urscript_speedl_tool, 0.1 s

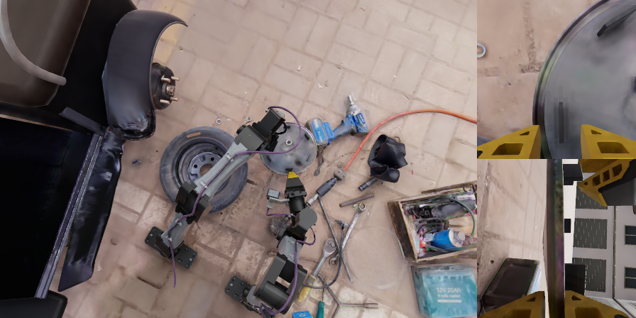R 168 1153 181, -15 13 98, -3 -99 13, 7. L 87 1131 321, 25 92 31, 86 -7 -50, 20. Camera 1295, -1 98 21, 100 1 0

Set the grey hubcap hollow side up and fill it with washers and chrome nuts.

speedl(in_tool([0.000, 0.000, 0.000, 0.00, 0.00, 0.00]), a=5) # right
rq_move(255) # right
speedl(in_tool([0.005, 0.000, -0.008, -0.02, 0.02, 0.02]), a=5) # left
rq_move(255) # left
